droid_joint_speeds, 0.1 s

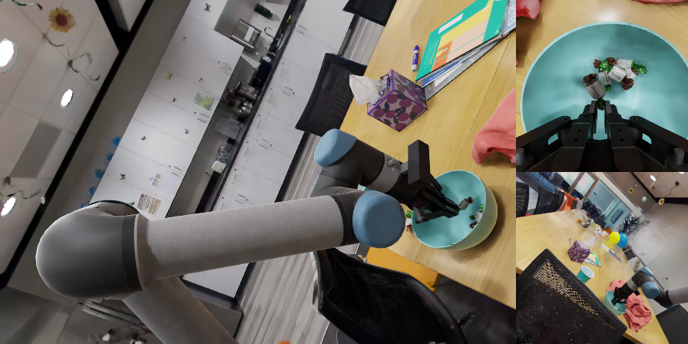R joints -212 -64 123 -149 -90 60, 486 -145 55, 0 1 -100, -100 4 0, 8. Camera 74 -546 568, 57 79 -21, 23 -40 -89

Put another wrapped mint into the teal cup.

[0.00, -0.14, -0.02, 0.16, 0.00, 0.00, 1.00]
